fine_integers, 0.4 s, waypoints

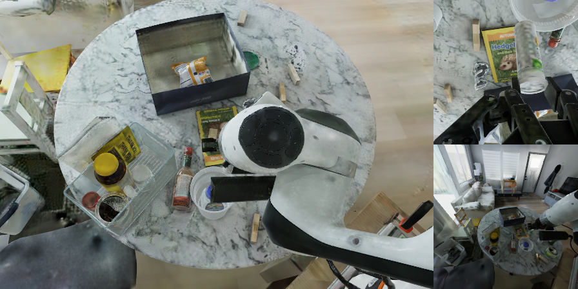R 457 64 244, 36 -22 -91, 59 81 4, 33. Camera 255 295 848, 33 -31 -89, -64 -77 3
45743,6372,24425,8514,25816,-1377,3312

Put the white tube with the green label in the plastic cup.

46054,11197,26018,7603,23987,-2537,4
